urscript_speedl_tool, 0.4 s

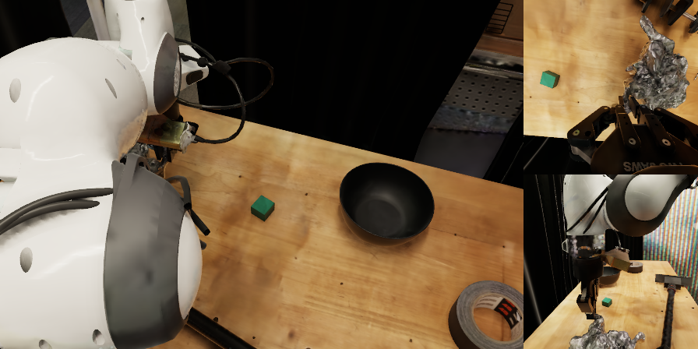R -175 724 606, -3 100 1, -98 -3 21, 13. Camera 834, 0 79 61, 100 0 0

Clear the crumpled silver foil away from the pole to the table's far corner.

speedl(in_tool([-0.092, 0.106, 0.016, 0.01, 0.00, 0.27]), a=5)
rq_move(255)
